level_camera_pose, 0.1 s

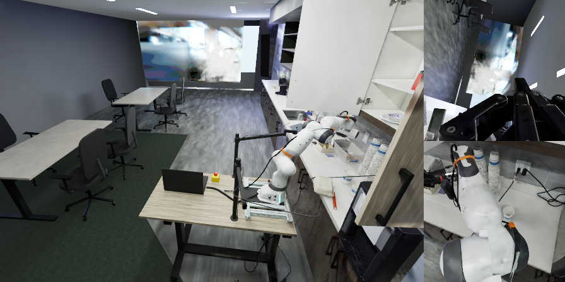R 1025 709 1766, -49 4 87, -18 -98 -6, 0. Camera 1191, 0 46 89, 100 0 0
R756677691451504587482402494000

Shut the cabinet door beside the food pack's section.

R759673693448481583504402480000
